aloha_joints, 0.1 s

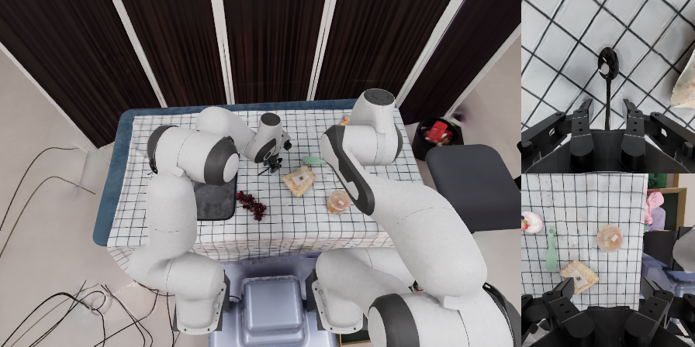R joints 1 -41 -1 -153 0 112 44, 327 -248 301, -1 1 -100, -100 -2 1, 85. L joints -14 30 -13 -123 13 151 -29, 501 -13 18, 0 0 -100, -80 -61 0, 39. Camera -141 20 1128, 48 0 -88, -1 -100 -1
[-0.247, 0.519, -0.220, -2.144, 0.232, 2.638, -0.509, 0.46, 0.019, -0.714, -0.016, -2.679, 0.005, 1.954, 0.768, 1.00]

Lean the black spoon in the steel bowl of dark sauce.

[-0.248, 0.533, -0.218, -2.136, 0.234, 2.648, -0.509, 0.46, 0.019, -0.714, -0.016, -2.679, 0.005, 1.954, 0.768, 1.00]
